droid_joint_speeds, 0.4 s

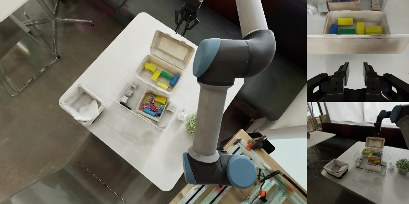R joints -222 -35 43 -57 -71 -160, 630 -285 145, -24 66 -71, 94 34 0, 24. Camera 274 197 945, 19 -16 -97, -64 -77 0

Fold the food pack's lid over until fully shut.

[0.04, -0.16, 0.35, -0.21, 0.02, 0.04, 0.71]
